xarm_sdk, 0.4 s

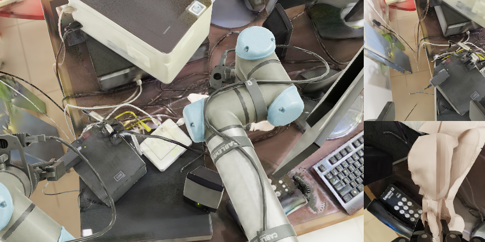R 467 -226 269, -17 -2 -99, 91 -39 -15, 12. L 379 261 428, 47 -1 -88, -3 -100 0, 88. Camera 62 -8 1461, 34 -5 -94, -14 -99 0
right.set_servo_cartesian([466.9, -225.8, 269.4, -171.4, 4.7, 67.3])
right.set_gripper_position(116)
left.set_servo_cartesian([379.3, 260.7, 427.7, 179.8, -28.2, -1.4])
left.set_gripper_position(850)

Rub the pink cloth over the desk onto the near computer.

right.set_servo_cartesian([394.0, -159.4, 351.6, -171.7, 3.4, 72.4])
right.set_gripper_position(5)
